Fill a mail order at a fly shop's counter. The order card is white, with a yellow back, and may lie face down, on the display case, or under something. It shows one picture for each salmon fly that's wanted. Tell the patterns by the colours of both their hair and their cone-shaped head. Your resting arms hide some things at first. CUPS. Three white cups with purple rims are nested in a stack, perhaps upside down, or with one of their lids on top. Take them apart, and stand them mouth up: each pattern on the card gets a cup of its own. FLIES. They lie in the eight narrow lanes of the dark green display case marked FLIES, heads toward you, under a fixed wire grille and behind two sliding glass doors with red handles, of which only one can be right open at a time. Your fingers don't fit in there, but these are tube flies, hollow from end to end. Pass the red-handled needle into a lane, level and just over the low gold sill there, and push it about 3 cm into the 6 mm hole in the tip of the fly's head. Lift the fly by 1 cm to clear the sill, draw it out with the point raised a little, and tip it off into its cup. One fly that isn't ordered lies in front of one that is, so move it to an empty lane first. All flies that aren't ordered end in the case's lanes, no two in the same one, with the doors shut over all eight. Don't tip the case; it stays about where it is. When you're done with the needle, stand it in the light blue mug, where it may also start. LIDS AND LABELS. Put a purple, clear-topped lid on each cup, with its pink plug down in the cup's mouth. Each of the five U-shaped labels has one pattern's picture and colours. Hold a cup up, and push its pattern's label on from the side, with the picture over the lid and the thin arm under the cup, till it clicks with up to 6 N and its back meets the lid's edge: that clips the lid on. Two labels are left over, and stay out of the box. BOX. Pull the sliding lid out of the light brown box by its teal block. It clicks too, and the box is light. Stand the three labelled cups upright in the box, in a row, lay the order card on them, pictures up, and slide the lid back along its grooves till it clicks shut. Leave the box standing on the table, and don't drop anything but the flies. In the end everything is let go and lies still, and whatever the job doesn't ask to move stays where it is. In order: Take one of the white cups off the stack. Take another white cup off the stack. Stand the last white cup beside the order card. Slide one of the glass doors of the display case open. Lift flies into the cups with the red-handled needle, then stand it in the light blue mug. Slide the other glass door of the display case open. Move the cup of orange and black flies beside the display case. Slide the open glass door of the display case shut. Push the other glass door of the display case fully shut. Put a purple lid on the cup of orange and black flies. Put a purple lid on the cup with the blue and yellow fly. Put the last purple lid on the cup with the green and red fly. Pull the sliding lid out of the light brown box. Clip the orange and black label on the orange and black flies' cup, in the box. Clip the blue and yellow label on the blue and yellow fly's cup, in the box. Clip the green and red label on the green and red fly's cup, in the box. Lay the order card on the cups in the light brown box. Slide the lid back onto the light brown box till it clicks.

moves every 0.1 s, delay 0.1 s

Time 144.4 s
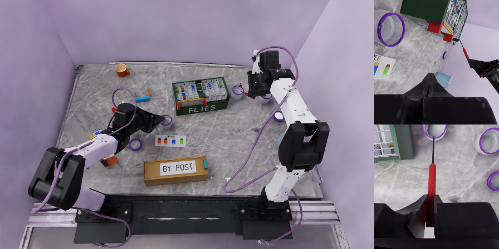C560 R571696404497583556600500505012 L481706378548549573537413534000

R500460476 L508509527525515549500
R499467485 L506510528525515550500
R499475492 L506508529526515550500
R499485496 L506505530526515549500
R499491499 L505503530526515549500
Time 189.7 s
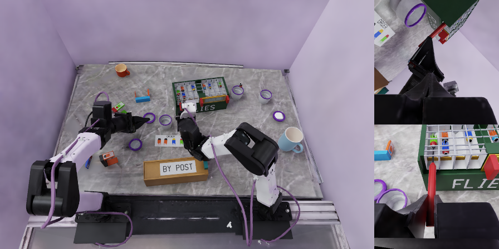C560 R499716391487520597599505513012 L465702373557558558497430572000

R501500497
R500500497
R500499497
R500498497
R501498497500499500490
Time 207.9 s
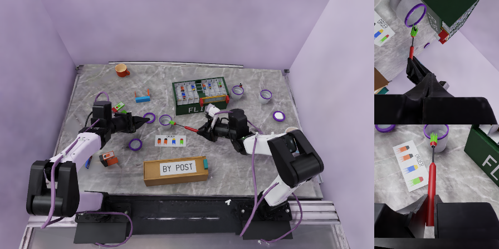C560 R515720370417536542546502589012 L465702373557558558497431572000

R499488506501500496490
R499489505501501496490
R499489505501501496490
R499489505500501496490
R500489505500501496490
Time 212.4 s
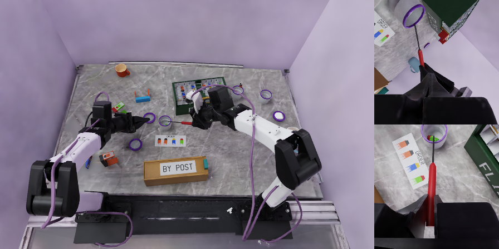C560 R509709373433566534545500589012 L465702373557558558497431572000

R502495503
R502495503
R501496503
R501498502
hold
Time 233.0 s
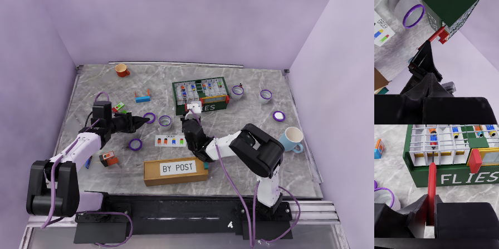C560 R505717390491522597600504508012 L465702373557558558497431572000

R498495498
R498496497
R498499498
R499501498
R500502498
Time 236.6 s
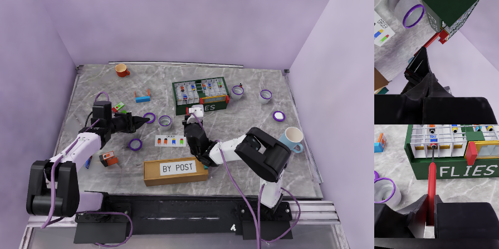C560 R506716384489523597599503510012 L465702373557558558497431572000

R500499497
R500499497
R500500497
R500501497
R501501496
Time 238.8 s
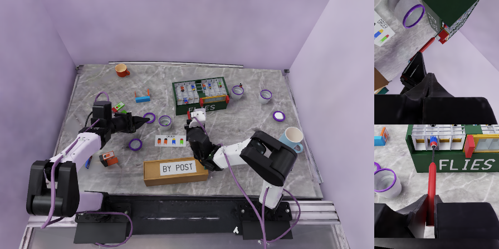C560 R508716380487524596599502513012 L465702373557558558497431572000

R500498497
R501500496
R501501496
R501501496500499499490
R502501496
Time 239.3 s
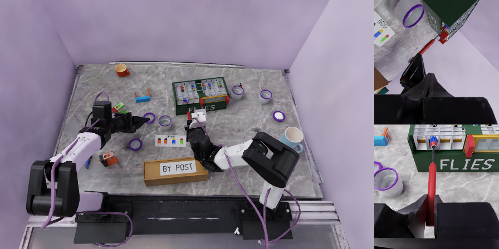C560 R508715378486523596599503514012 L465702373557558558497431572000

R501501496
R501500496
R501499497
R502499497500499500490
R502499497
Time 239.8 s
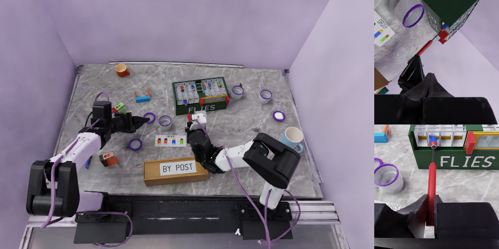C560 R509716377485524596599502515012 L465702373557558558497431572000

R502499497
R501500497
R501501497
R501501497
R500501498
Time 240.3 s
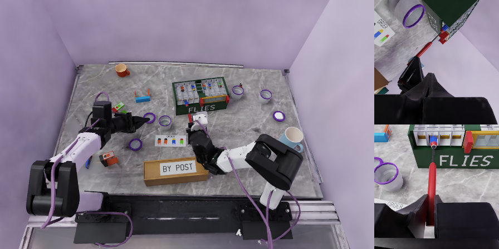C560 R509715376484524596599502515012 L465702373557558558497431572000

hold
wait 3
R501500499
R501500497500499499490
R502500496
R502499496
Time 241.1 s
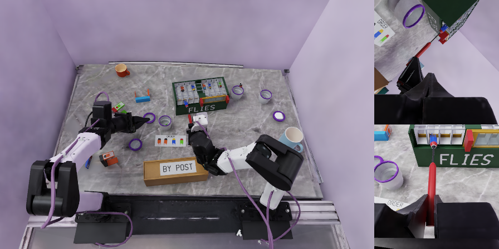C560 R510715375484524596599502516012 L465702373557558558497431572000

R502498495
R502499495500499500490
R502499494
R503499494500498500490
R503499492
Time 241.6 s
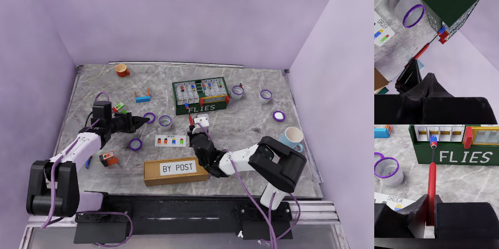C560 R510715373483524595598502517012 L465702373557558558497431572000

R503498491
R505498493501498500490
R508497495
R512498499501498499490
R512496503502497500490
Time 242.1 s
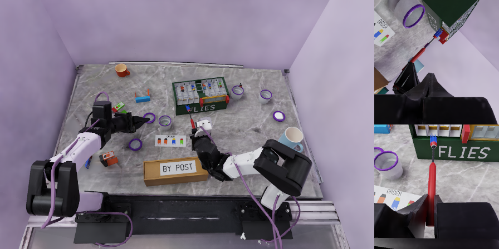C560 R513716369481525595598501519012 L465702373557558558497431572000

R511495506502497500490
R511495507502497499490
R508495507502497499490
R507495506503496499490
R507496506503497499490
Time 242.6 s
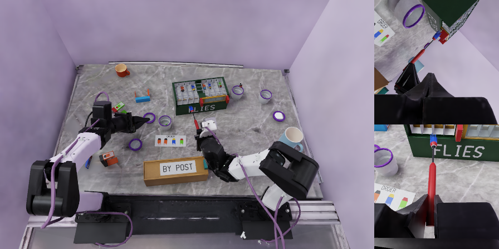C560 R517716369479525595598501521012 L465702373557558558497431572000

R509496506503497499490
R505494506503497499490
R503493506503498500490
R500493505502498500490
R500495505
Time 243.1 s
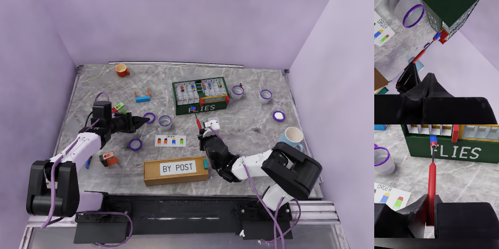C560 R519716369477524594597500523012 L465702373557558558497431572000

R500496505
R501497505
R501497504
R499497503
R498497502
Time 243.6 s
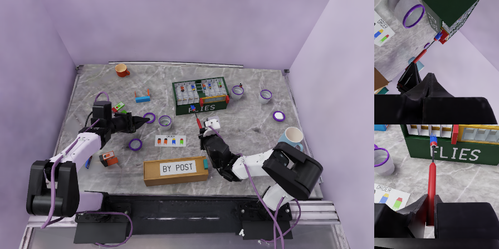C560 R520715370477524594597499524012 L465702373557558558497431572000

R498497502
R498498502
R499498501
R499499501
hold
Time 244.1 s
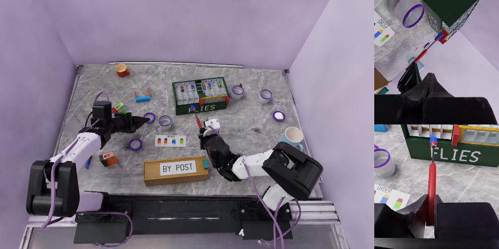C560 R519715370476523594597499525012 L465702373557558558497431572000

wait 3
R499500501
hold
R499500502
hold
R500501502
R501501501
R500501501
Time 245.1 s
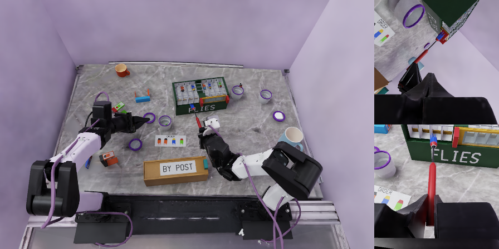C560 R519714371476523594597500524012 L465702373557558558497431572000

R500501501
hold
R500501501500501500490
hold
R499500501
hold
R500499501
hold
R500499501
R500499502
R500499502
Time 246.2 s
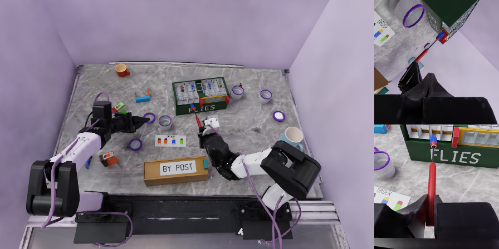C560 R519714372477523595597499524012 L465702373557558558497431572000

R501500502
R501501502
R501501503
R501501503
R501501503
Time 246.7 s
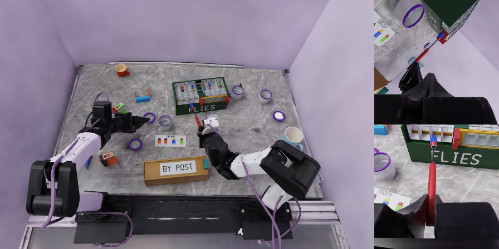C560 R518714372477523595597500524012 L465702373557558558497431572000

R501500503
R501500504500501500490
R500500504
R500501504
R501501504
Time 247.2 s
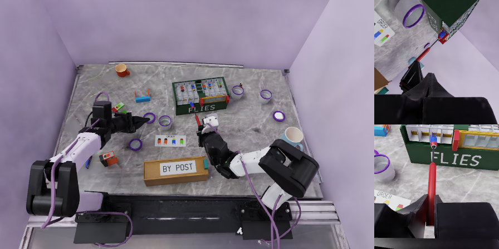C560 R518714373477523595597500523012 L465702373557558558497431572000

R501500505500502500490
R500500505
R500500505
R501501505
R502501505
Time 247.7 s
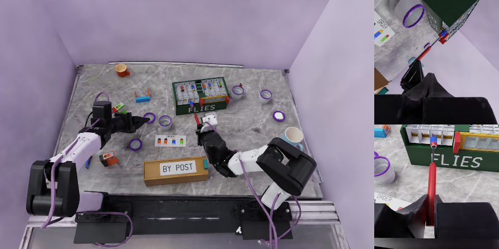C560 R517714375478522595597500523012 L465702373557558558497431572000

R502501505
R501501505
R501500505
R500500505500501500490
R500501505
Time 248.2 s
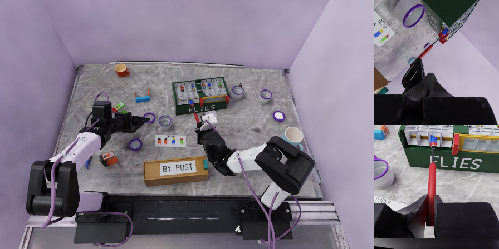C560 R517714376479522595598500522012 L465702373557558558497431572000

R500501505
R500501505500501500490
R501501505
R500500505
R500500505500501500490
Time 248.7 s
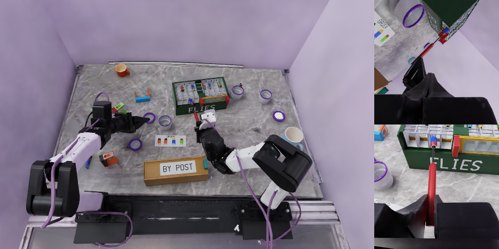C560 R516715378480522595598500521012 L465702373557558558497431572000

R500500505
R499500505
R500501505
R501501505500501500490
R501502505
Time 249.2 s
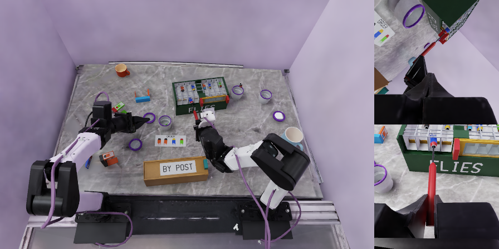C560 R516714380480522596598500520012 L465702373557558558497431572000

R501502503
R501501502
hold
hold
hold
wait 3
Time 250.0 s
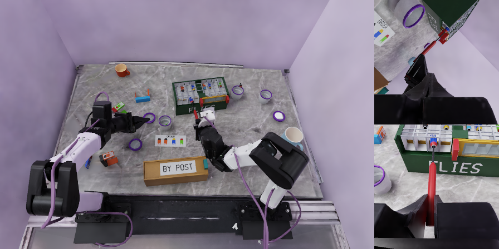C560 R516715380481522596598500519012 L465702373557558558497431572000

R500500501
R499500501
R499500502
R498500502500500500490
R498501502
R499502502
R499502502
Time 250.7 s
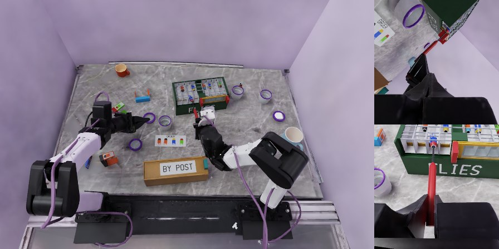C560 R516714381481521596598501519012 L465702373557558558497431572000

R499502503
R499502503500501499490
R498502504
R499502503
R499502503
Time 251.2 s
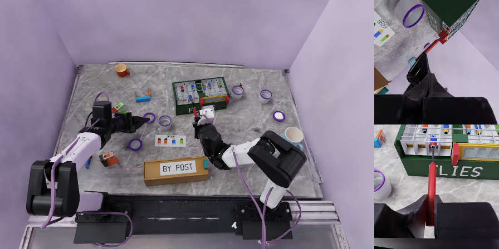C560 R515714383482521596598501519012 L465702373557558558497431572000

R500502503
R500502504
R501502504
R500503504
R500503504500501499490
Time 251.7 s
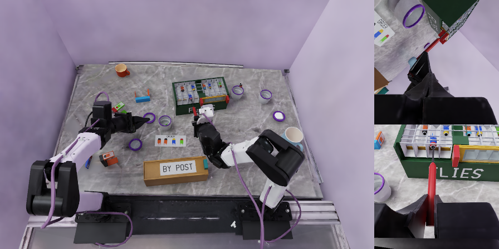C560 R515714384482521596598501518012 L465702373557558558497431572000

R499503504
R499502504
R500501504
R500501504
R500502504
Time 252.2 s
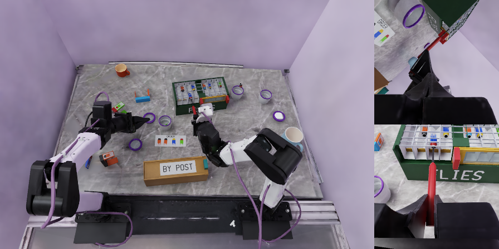C560 R514714386483521596599501517012 L465702373557558558497431572000

R499503503499501499490
R499503503
R499503503
R500503503
R500503504
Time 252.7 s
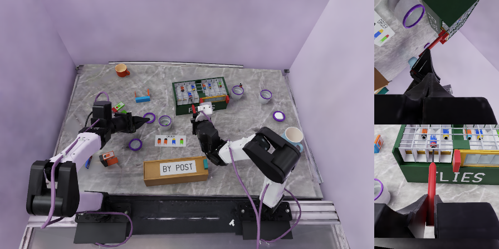C560 R514714387483521596599501517012 L465702373557558558497431572000

R500503504
R499503504500501499490
R499504504
R499504504
R499503505
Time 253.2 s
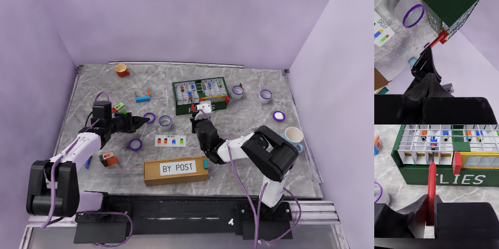C560 R513715389484521597599501516012 L465702373557558558497431572000

R500502505
R499502505
R499503505500501499490
R499503505
R499503505
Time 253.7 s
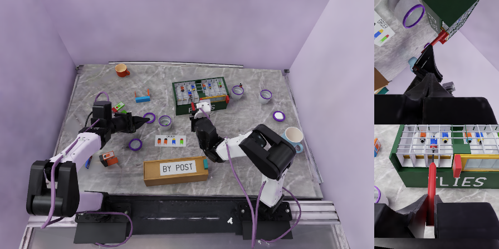C560 R513715391485520597599502515012 L465702373557558558497431572000

R500503504
R500503504
R499504504
R499503505499501499490
R499503505
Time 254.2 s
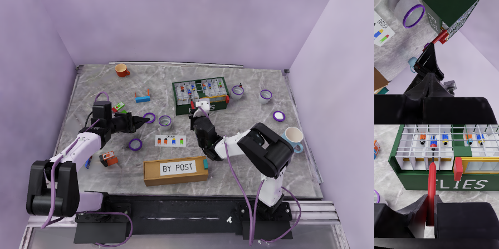C560 R512715393486520597599502514012 L465702373557558558497431572000

R499504505
R500506504
R500506504
R500506504499501499490
R499506503
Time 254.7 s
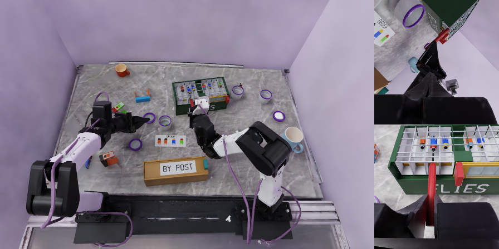C560 R511714395487519597599503513012 L465702373557558558497431572000

R499507503
R500505502
R501504501
R501503500
R501504500
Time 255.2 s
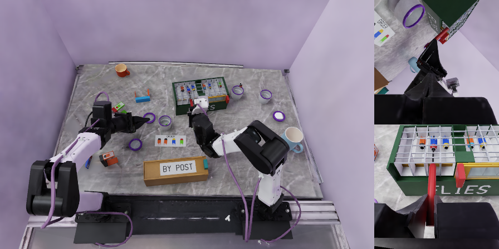C560 R511715396487520597599502513012 L465702373557558558497431572000

R501504500
R501503500
R501503500
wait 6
R500501499
hold
R500501498
hold
R500500498
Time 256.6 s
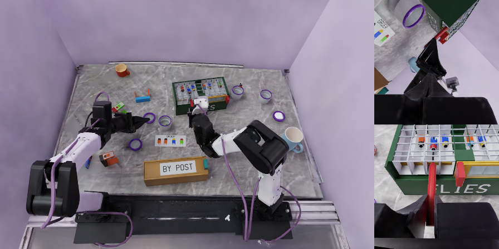C560 R511716396487520597599502512012 L465702373557558558497431572000

R499500498
R499500497
R499500497
R500500497
R501499498
R501499497
R501500497
R501499497
R501499497
R500500496500499500490
R500500496
R500500496
R500499495
R499498496
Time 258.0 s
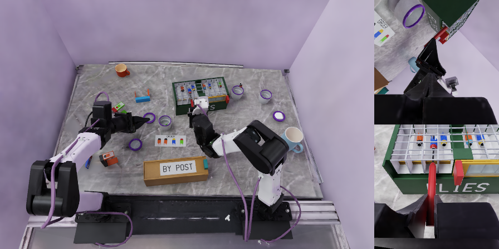C560 R512717396488521597599501512012 L465702373557558558497431572000

R498496497
R497495498
R498495498
R499496498
R500498499
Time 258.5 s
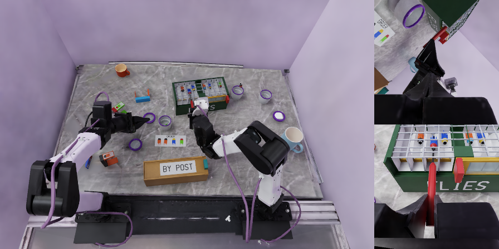C560 R512717395487521597599501513012 L465702373557558558497431572000

R500498499
R500499499
hold
R500499499500499500490
R500499499
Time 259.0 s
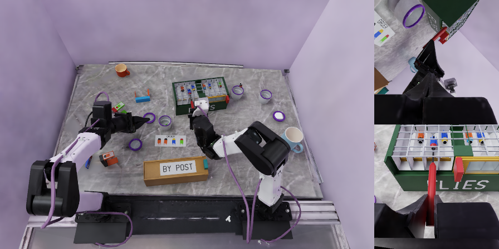C560 R512717394487521597599501513012 L465702373557558558497431572000

R500501498499499499490
R500503497
R500505497498499498490
R500508497497499497490
R500507498497499497490
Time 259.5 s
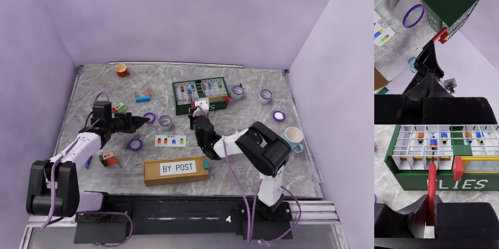C560 R512717394487521597599501513012 L465702373557558558497431572000

R500506498497499497490
R500505498498499498490
R499504499
R499503499
R499503499
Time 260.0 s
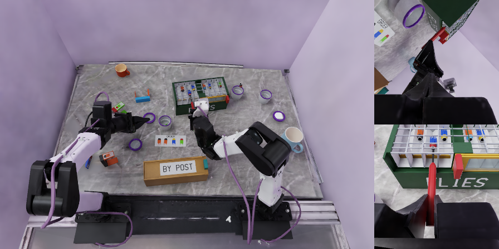C560 R512717393487522597599500513012 L465702373557558558497431572000

R499503499
R499503499
hold
hold
hold
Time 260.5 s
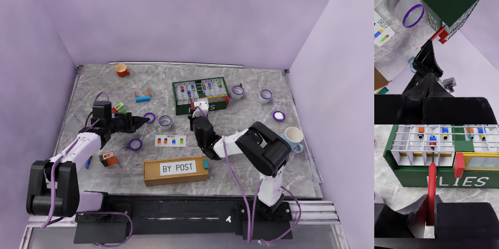C560 R512718393487523596599499514012 L465702373557558558497431572000

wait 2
R500501500
R501501499
R501501498
R501501498
R501501497
R502502496499500499490
R502502496
R503502495
R503502495
R504502494
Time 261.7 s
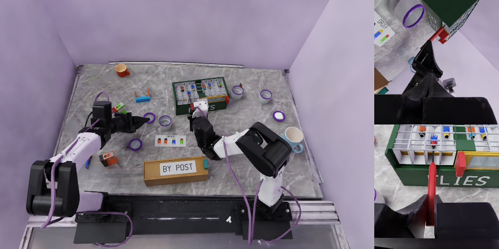C560 R512718392486524596599499515012 L465702373557558558497431572000

R504502495499500499490
R504502494
R504502495
R504503494
R503502494
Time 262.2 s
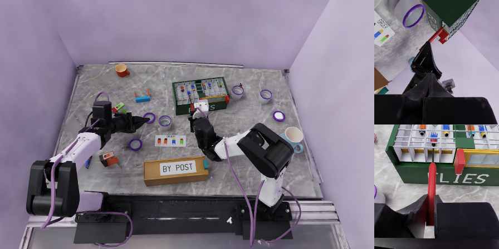C560 R512718391486524596599499515012 L465702373557558558497431572000

R504503494500499499490
R504503494
R504503494
R503503494
R502502494
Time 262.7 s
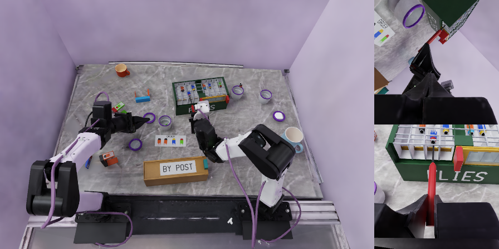C560 R513718389485524596599498516012 L465702373557558558497431572000

R503502494
R503502494
R503502495
R503502495499500500490
R503502495
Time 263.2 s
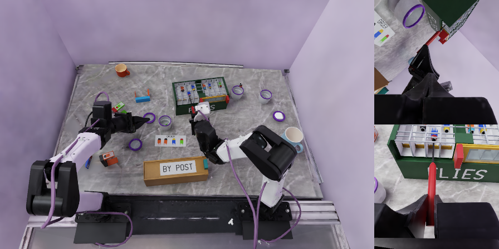C560 R513718388484525596599498517012 L465702373557558558497431572000

R504502494
R503502494
R503503494499500500490
R503503494
R504503494
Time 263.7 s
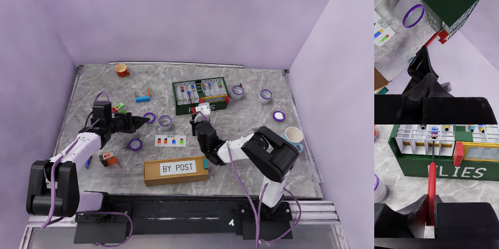C560 R514718386484525595598498517012 L465702373557558558497431572000

R504503494499500500490
R504503494
R503503494
R503503494
R503503494499500500490
